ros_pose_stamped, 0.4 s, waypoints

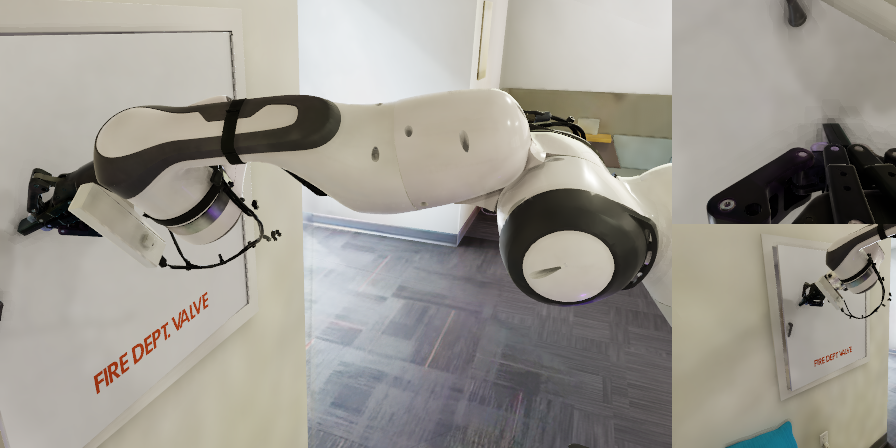R 898 212 450, 82 36 -44, 14 62 77, 1. Camera 203 613 706, 44 -83 -35, -88 -47 0
pose: {position: {x: 0.8984, y: 0.2118, z: 0.4501}, orientation: {x: 0.259, y: 0.808, z: 0.350, w: 0.397}}
gripper: {position: 0.0005}

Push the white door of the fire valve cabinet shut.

pose: {position: {x: 0.8537, y: 0.2105, z: 0.4801}, orientation: {x: 0.245, y: 0.824, z: 0.366, w: 0.357}}
gripper: {position: 0.0405}
